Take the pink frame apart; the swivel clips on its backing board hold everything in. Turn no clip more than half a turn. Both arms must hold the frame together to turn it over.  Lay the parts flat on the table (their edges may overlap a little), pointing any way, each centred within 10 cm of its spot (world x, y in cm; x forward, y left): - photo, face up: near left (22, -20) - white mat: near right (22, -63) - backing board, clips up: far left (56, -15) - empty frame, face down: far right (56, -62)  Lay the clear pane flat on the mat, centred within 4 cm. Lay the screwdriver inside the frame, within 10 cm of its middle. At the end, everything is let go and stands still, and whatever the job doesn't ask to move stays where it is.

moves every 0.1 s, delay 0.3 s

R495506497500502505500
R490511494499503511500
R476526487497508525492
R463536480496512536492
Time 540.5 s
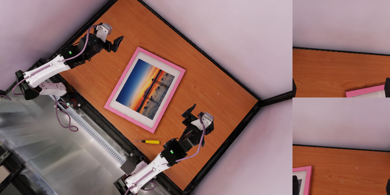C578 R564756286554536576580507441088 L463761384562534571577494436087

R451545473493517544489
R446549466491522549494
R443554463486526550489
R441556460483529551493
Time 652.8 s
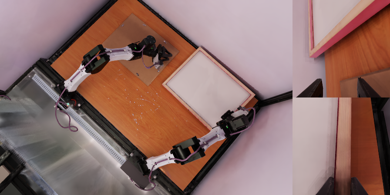C578 R629833292550574545570496429015 L537831378591540488458588477033

R491506502498496503490 L506477492511516482500
R492503501498497502490 L506475494506512485500
R494503500498498502490 L506475496503508487500
R495503499 L505476497502507488500
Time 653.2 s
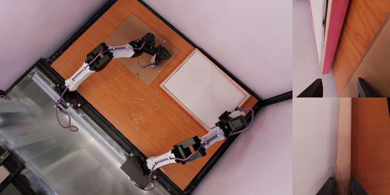C578 R626839292545576546572499430015 L537837379590534474467594508033

R497502498 L504476497501506489500
R498501499 L504476498501506490500
L503477498500505491500
L503477498500505491500
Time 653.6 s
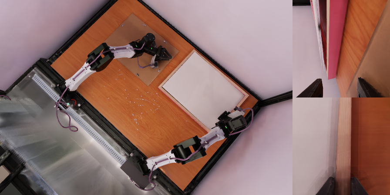C578 R625839292544577546573499432015 L538837378590532471471595512033

L503477498500505491500
L503478499500504492500
L503479499500503492500
L503480500501502494500
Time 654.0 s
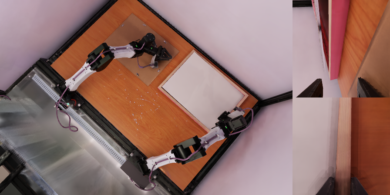C578 R624839292543577546573499432015 L538837378590530470472595513033

L503481501501501495500
L503485502501500496500
L502487503501500497500
L502489503
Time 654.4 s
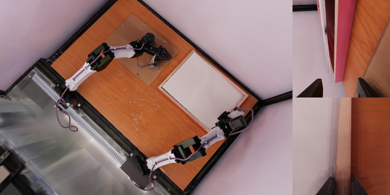C578 R624839292543577546573499432015 L538835377591527467476596513033

L501492502
L501494501
L500496500
L500496500
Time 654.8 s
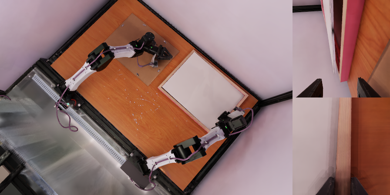C578 R624839292543577546573499432015 L539833378591524467479597513033

L500496500
L500496500
L500496500
L500496500
L500497500
L500496500
L500497500
L500497500
L500497500
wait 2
L500502500
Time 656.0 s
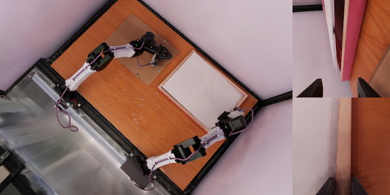C578 R624840292543578546573500432015 L539832378591524467479597514033

L500503499
L500503499
L500503500
L500503500
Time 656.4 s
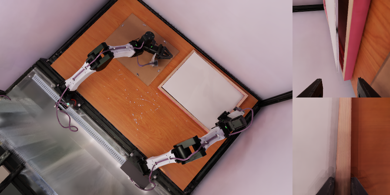C578 R624840292543578546573500432015 L539831378591524467480597514033

R500499500500501500514 L500502500
L500502500
R500498501501501500509 L500502500
R500497502 L500502500
R499496505502501501509 L500502500
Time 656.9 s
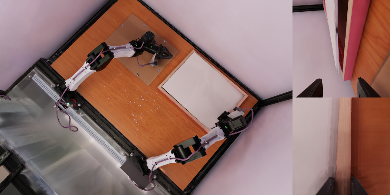C578 R624840292543578546573500432021 L539831378591524467480597514033

R498495506503502501512 L500502500
R497495509503503502525 L500502500
R496495511504503502517 L500502500
R496495512503501501528 L499502500
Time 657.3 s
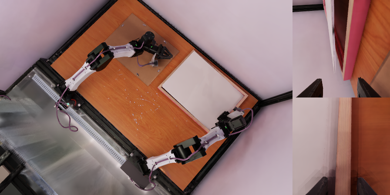C578 R624840291542578545573500432032 L539831378591524467479597514033

R495495512502500501518
R496495512502499500528 L499502500
R495496512502499500517
R496496510502499500511
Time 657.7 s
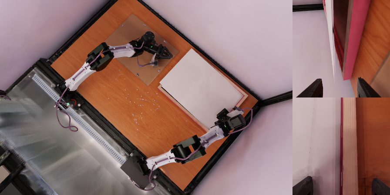C578 R622840293542578546572503430069 L539831378591524467479597514033

R498496508
R499496506
R500496504
R500497504499495497500
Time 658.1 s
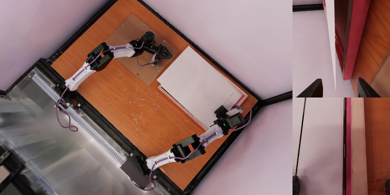C578 R621840295541578547572503431085 L539832378591524467479597514033

R499498504496491495500
R499501504494487492500
R498504503492484491500
R498504503493486493500
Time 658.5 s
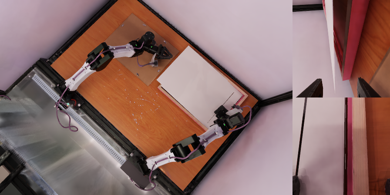C578 R621840295541578547573503431085 L539832378591524467479597514033

R498505502494490496500
R497507500496493498500
R497507500497495500500
R497507500497496500500
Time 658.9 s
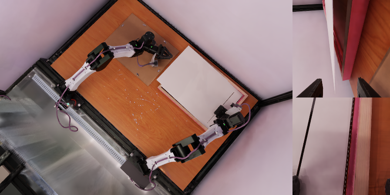C578 R622839296542577548579495439085 L539832378591524467479597514033

R497508499497497501500
R497508499497498501500
R497508499498498502500
R497508499
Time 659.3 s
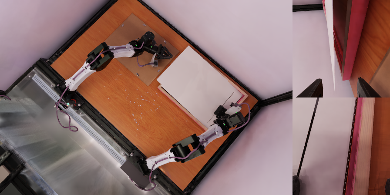C578 R622839297542577548581492441085 L539832378591524467479597514033

R497508499
R497508499
R498507499
R498507499
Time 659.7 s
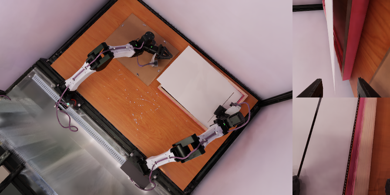C578 R622839297542577548582491443085 L539832378591524467479597514033

R499507499 L502500495
R499507499 L504500489500502500500
R499506500 L507499481500503500500
R499507499 L509497475500505499500
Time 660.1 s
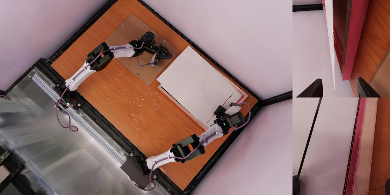C578 R621839296541577548582491444085 L539832378591524467479597514033

R499506499 L512497466500506499500
R499506499 L513496462500507499500
R499506499 L511496468500506499500
R499506499 L509496475500505499500
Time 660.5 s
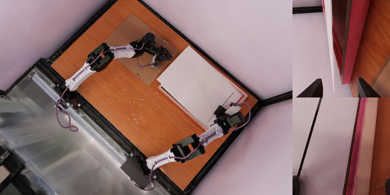C578 R622839297541577548582491444085 L539832375591525465479597514033

R498506499 L506496486
R498506499 L504496493
R499506499 L503496497
R499506499 L502496497
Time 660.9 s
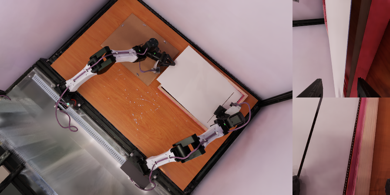C578 R622839297541577549582492444085 L543832365588525460480597515033

R499505499 L502496497500500499467
R499506499 L502496497500500499467
R498505499 L502496498500500499482
R498505499 L501500498
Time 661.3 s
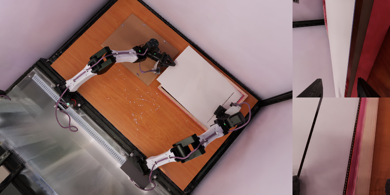C578 R622839297541577549582492444085 L543832365588525460480597515026

R498506499 L501501498
R498506499 L501502498
R498506499 L500497500
R498506499 L499491502499500501498
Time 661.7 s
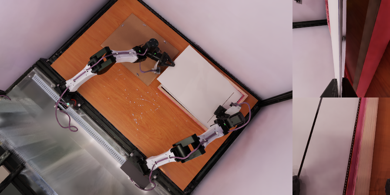C578 R622839297541577549582492444085 L543831365588523459482597515003

R499505499 L496478506497500500498
R498505499 L492465511495500499498
R498505499 L489454516494499499498
R498506499 L486448521493499498499
R498505499 L484448524492499498500
R498505499 L482447527491499498500
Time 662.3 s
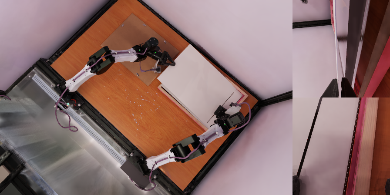C578 R622839297541577549582492444085 L543823364589520458484598514001

R498506499 L482446527491500497500
R498505499 L483443524491501496500
R498505499 L486448518493501496500
R498506498 L488456514494501497500
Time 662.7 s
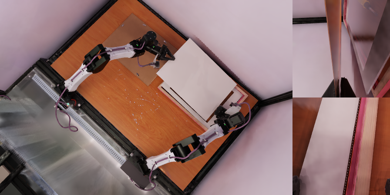C578 R622839297541577549582492444085 L541812369590518459485598509001

R498505499 L491469510496501498500
R498506499 L493479508497501498500
R498506499 L493486508
R498505499 L493488508
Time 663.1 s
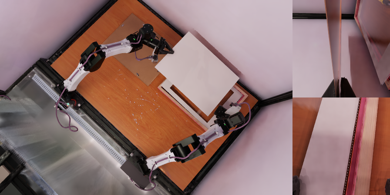C578 R622839297541577549582492444085 L538801373590513459487599503001

R498505499 L493488508
R498505499 L493488508
R498506499 L494489508
R498506499 L496489506
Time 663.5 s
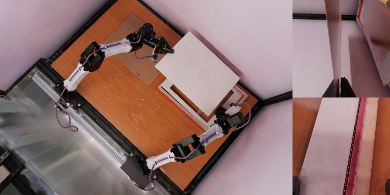C578 R622839297541577549582492444085 L538800373590513458487599502001

R498506499 L498492502
R498505499 L500495499
R498505499 L502498497
R498506499 L502500498
